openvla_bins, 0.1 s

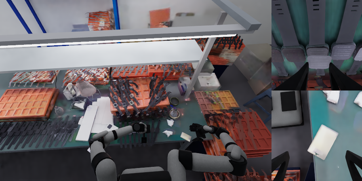R 458 357 1089, -48 54 69, 2 -78 62, 89. L 68 343 1182, 0 33 94, -100 -2 1, 32. Camera 1179, -1 -63 -78

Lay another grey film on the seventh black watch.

128 128 128 128 128 128 253 134 128 129 128 128 128 74
